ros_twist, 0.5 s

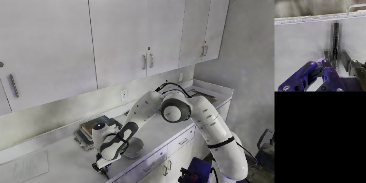R 620 199 14, 0 0 -100, 36 93 0, 29. Camera 46 676 859, 52 -77 -38, -83 -56 0

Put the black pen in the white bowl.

twist: {linear: {x: 0.001, y: 0.001, z: -0.003}, angular: {x: 0.00, y: 0.00, z: 0.00}}
gripper: {position: 0.000}
